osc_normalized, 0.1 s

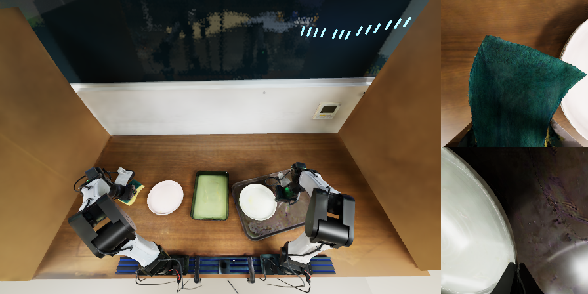R 263 -263 56, 0 30 -95, 2 -95 -30, 3. L 288 454 106, 38 -7 -92, -16 -99 1, 44. Camera -62 3 879, 63 1 -78, 0 -100 -2

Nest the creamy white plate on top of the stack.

[0.004, 0.081, 0.067, -0.003, 0.001, -0.001, 1.00, 0.000, 0.000, 0.000, 0.000, 0.000, 0.000, 1.00]
